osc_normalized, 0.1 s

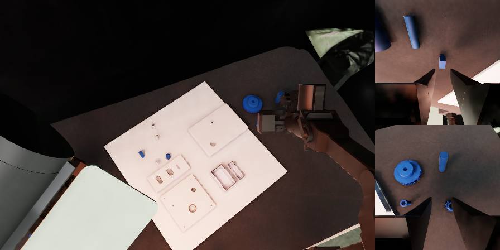R 380 -394 50, 52 -20 -83, -35 -94 1, 32. L 352 221 61, -26 -25 -93, 69 -72 0, 24. Camera 151 -6 778, 39 -14 -91, -36 -93 -1

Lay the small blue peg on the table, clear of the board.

[-0.018, -0.023, -0.001, 0.011, 0.006, -0.020, 0.26, 0.000, 0.000, 0.000, 0.000, 0.000, 0.000, 0.42]
